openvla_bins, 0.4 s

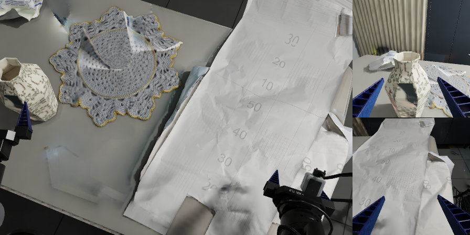R 317 162 899, 24 -53 82, 95 29 -9, 103. L -441 -35 873, 7 -93 36, 100 7 -3, 103. Camera 1053, 0 -36 -93

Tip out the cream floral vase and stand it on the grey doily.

128 128 128 128 128 128 255 125 105 143 128 129 129 255
